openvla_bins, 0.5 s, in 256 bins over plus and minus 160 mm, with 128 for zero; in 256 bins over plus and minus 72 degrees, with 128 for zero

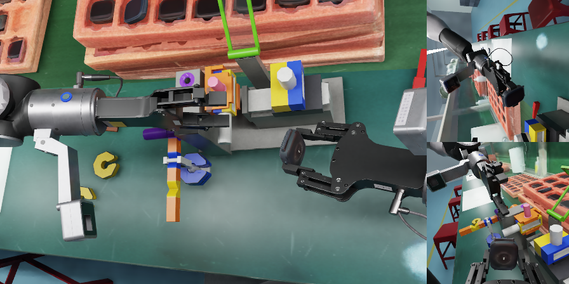R 106 12 513, -83 -17 54, 39 -86 33, 41. L 4 -36 500, 100 -1 -8, 8 23 97, 66. Camera 696, -34 -22 -92

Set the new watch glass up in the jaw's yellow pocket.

111 111 120 138 106 118 0 128 128 127 128 128 128 240
